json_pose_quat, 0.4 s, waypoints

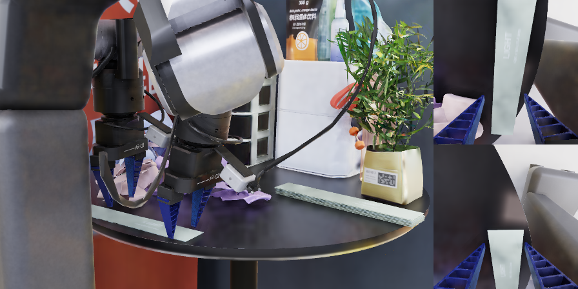R 154 -134 13, -2 12 -99, -99 -17 -1, 61. L 134 9 40, 1 -5 -100, -95 -30 1, 62. Camera -421 -762 329, 71 68 -20, 69 -72 0
{"right": {"position": [0.154, -0.134, 0.013], "rotation": [0.041, -0.764, 0.643, 0.045], "gripper": 0.061}, "left": {"position": [0.134, 0.009, 0.040], "rotation": [0.019, 0.805, -0.593, 0.017], "gripper": 0.062}}

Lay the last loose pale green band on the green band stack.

{"right": {"position": [0.154, -0.136, 0.012], "rotation": [0.038, -0.764, 0.642, 0.046], "gripper": 0.036}, "left": {"rotation": [0.019, 0.805, -0.593, 0.018]}}
